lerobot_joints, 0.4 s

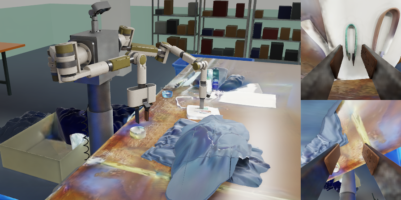R joints 5 42 -117 -85 -92 -78, 400 -302 243, 0 0 -100, -56 -83 0, 45. L joints 16 43 -78 -82 76 -44, 549 469 52, -1 -1 -100, 21 -98 0, 35. Camera 940 -1679 883, -32 88 -34, 94 34 0
{"right_j1.pos": 5.1, "right_j2.pos": 41.9, "right_j3.pos": -116.7, "right_j4.pos": -85.3, "right_j5.pos": -92.1, "right_j6.pos": -77.7, "right_grip.pos": 54, "left_j1.pos": 16.4, "left_j2.pos": 43.0, "left_j3.pos": -77.5, "left_j4.pos": -82.1, "left_j5.pos": 76.2, "left_j6.pos": -43.8, "left_grip.pos": 42}

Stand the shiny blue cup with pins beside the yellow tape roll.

{"right_j1.pos": 5.1, "right_j2.pos": 41.9, "right_j3.pos": -116.7, "right_j4.pos": -85.3, "right_j5.pos": -92.1, "right_j6.pos": -77.7, "right_grip.pos": 52, "left_j1.pos": 12.6, "left_j2.pos": 40.8, "left_j3.pos": -80.8, "left_j4.pos": -84.0, "left_j5.pos": 79.7, "left_j6.pos": -44.3, "left_grip.pos": 41}
